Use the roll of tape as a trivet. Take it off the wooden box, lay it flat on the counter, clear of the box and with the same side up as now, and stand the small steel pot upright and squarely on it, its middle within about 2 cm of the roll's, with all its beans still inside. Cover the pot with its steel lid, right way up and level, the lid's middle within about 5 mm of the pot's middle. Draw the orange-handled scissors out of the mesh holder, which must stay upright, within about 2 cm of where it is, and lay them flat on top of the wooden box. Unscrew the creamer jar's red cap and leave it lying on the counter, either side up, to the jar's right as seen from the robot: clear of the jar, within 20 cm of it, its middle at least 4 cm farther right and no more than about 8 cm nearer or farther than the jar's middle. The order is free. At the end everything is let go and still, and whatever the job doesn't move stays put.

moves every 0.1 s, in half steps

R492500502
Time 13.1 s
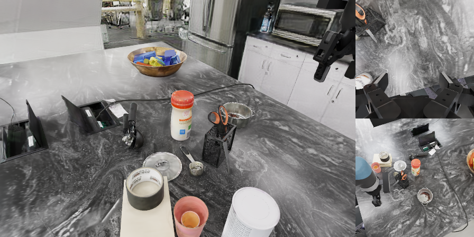C535 R590548361500600499596500529085

R468500511500496500500
R431502521500490500500
R389508527500484500500
R351520524500480500500
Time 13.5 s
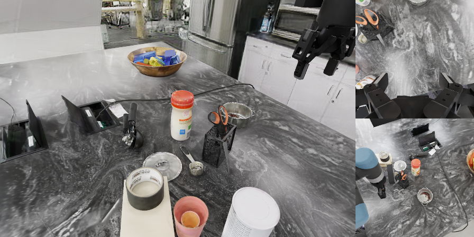C535 R576548365500600499594501535085

R318536513500476500500
R292558497500474498500
R273578469500472498500
R265600442500472498500
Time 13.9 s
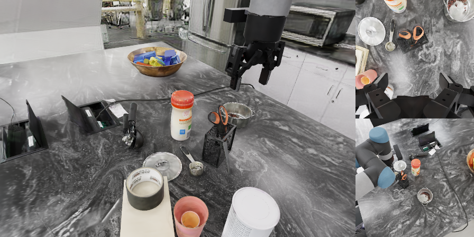C535 R544557365500600499588500547085

R274618413500472500500
R293630392500474500500
R321630381500478500500
R355620384500482500500
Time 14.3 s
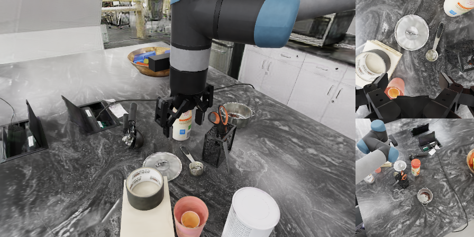C535 R502580346500600500578500562085

R396596402500486500500
R439564432500490498500
R475532467
R496512490
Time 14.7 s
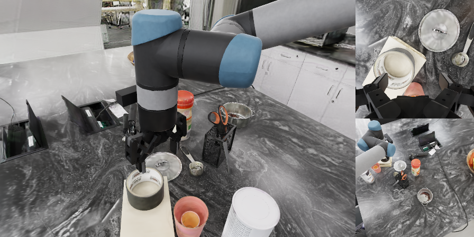C535 R491591335500600500575500566085

R502504498
R502504498
R502504498
R502504498
R502504498
R502504498
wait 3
R500506500500500500460
R500510500500500500460
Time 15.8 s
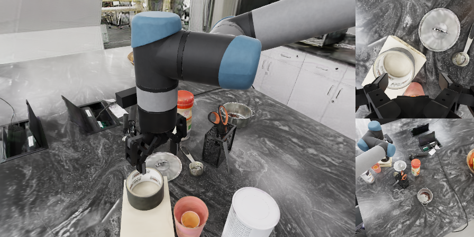C535 R491591335500600500575500567084

R500518498500500500460
R500522496500500500466
R498526496500500500480
R498526498500500500491
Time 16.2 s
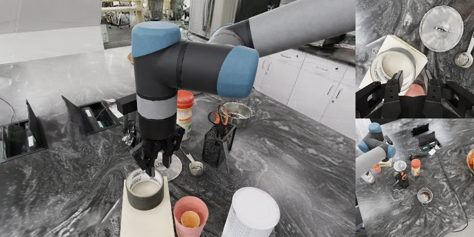C535 R491595334501600500575500567036

R498524500
R500522500
R500522500
R500522500
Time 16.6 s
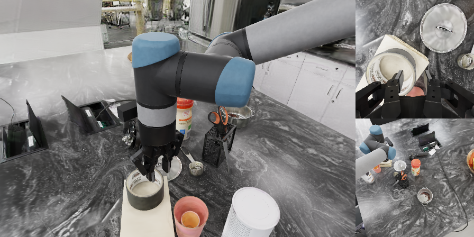C535 R491599334501600500575500567036

R500522500
R500520500
R500514500
R500510500
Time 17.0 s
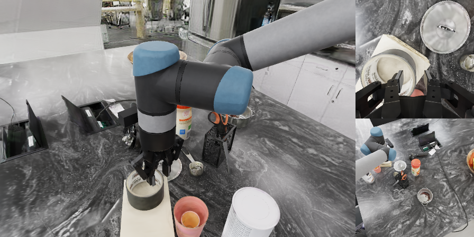C535 R491603334501600500575500567036

R500504500500500502464
R500504500500500502464
R498500500500500500465
R498498500500500500479
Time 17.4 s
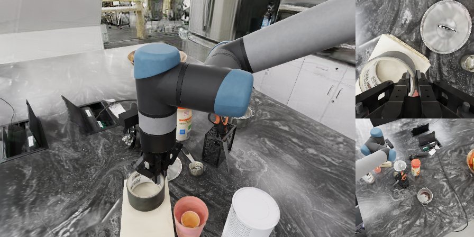C535 R491603334501600500575500567008

R498498500500500500492
R498498502500500502491
R498480502500500500491
R500464502
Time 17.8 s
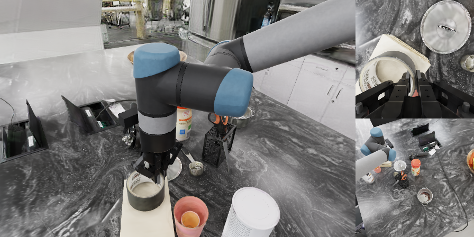C535 R491602334501600500575500567008

R504438504500498500491
R508424508500494502491
R506440508
R502466506
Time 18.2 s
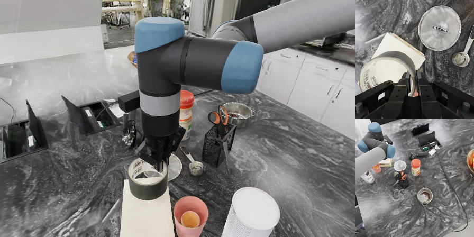C535 R493593334501600500573500569008

R498488504
R498490504
R496490504
R496490504
R498492502
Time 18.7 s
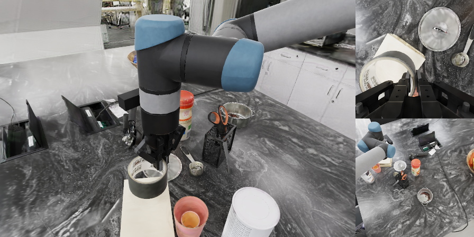C535 R493592335500600500573500569008

R500496502
hold
hold
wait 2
R508492512
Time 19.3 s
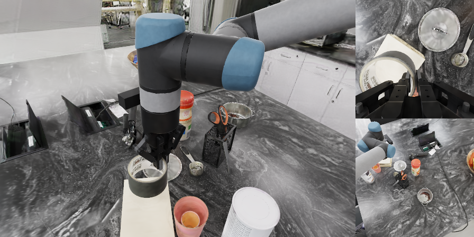C535 R493592335500600500573500569008

R532468543500496500491
R568436585500492500491
R607408622500488500491
R644394638500484500491
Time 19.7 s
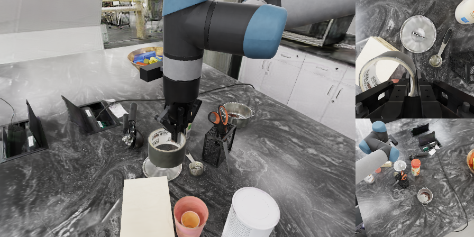C535 R502582347500600500570500571008

R672388639500482500491
R689394624500482500491
R694404602500482500491
R685422574500484500491
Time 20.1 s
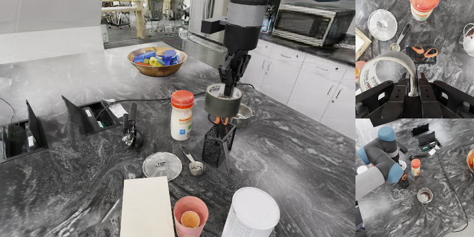C535 R535563371500600500562500579008

R662440549500484498491
R625460529500488498491
R581478515500492498491
R536492505
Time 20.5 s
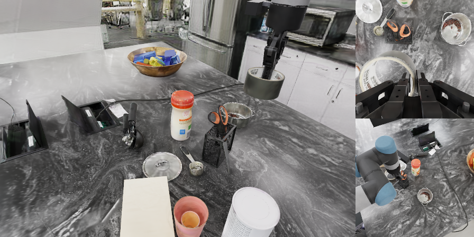C535 R559553378500600500555500583008

R510502500
R502504498
R502504500
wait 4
R502516508
R509556528
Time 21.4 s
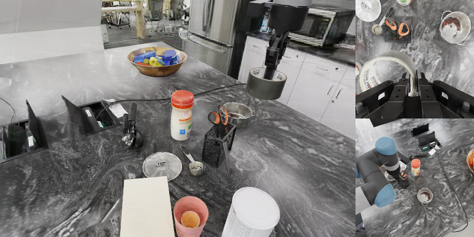C535 R560555379500600500555500584008

R522608551
R541656568
R561682570
R578692559
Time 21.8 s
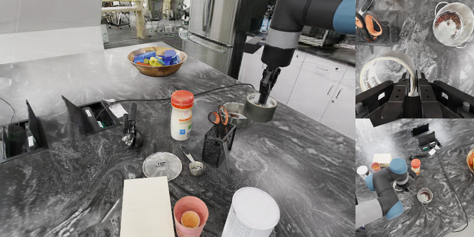C535 R568582390500600500555500584009

R588682540
R587658520
R574622507
R550576500
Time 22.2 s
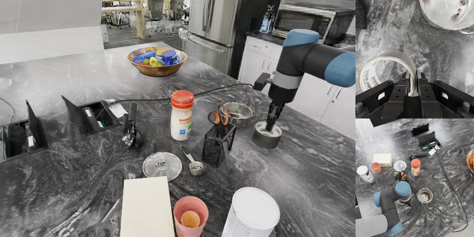C535 R583608393500600500555500584009

R524534499
R506510500
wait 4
R500506500
R500510500
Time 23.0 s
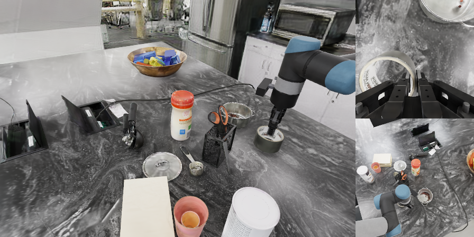C535 R584611393500600500555500584009

R500518500
R500524500
R500526500
R500522500
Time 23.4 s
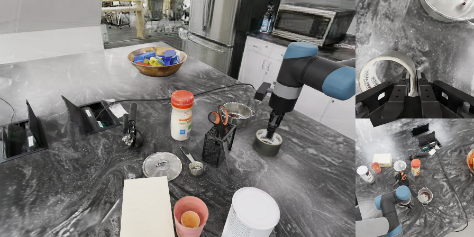C535 R584615393500600500555500584009

R500514500
R500510500
R500506500
hold
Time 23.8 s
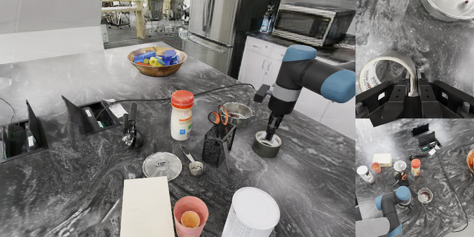C535 R584617393500600500555500584009

R500500500500500500527
R500500500500500500527
R500500500500500500527
R500500500500500500518
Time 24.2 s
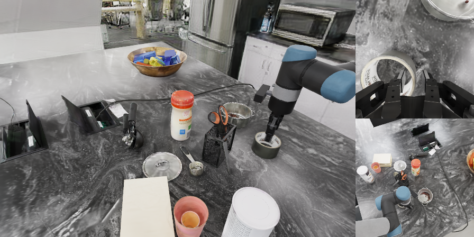C535 R584617393500600500555500584033

R500478500500500500506
R500454500
R500434500
R500432502
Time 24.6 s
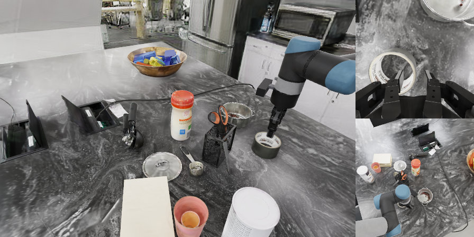C535 R585610393501600499555500584036

R498454504
R498476504
R498494504
R498496504
R498496504
R498496504
R498496502
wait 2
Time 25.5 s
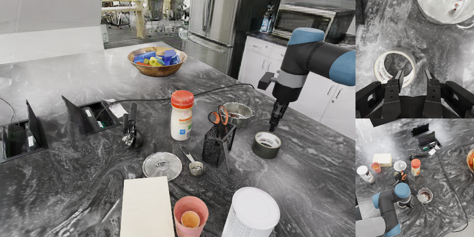C535 R584605393500600500555500584036

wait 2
R489498512
R456494540
R413492574502500498500
R376496595504500498500
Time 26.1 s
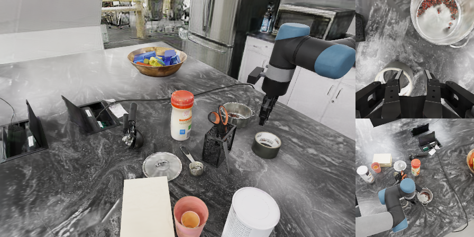C535 R575604402501600501555499584036

R362504596504500496500
R371510577504500498500
R410514548
R457512520
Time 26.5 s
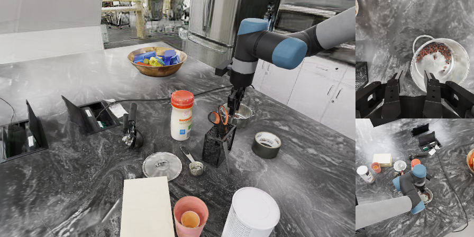C535 R555604415502600504555496583036

R488508502
R500506496
R500506496
R500504498
R500504498
R500504498
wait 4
R500506500
R502510500
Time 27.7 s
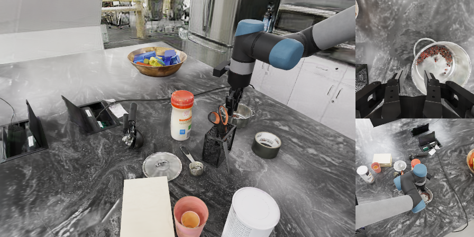C535 R554605415502600503555496583036

R502520500
R504524498
R504528500
R504526500
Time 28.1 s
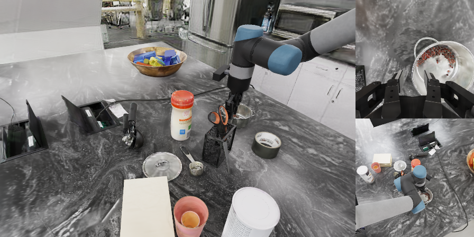C535 R554609415502600503555496583036

R502526502
R502524500
R502524500
R502524500
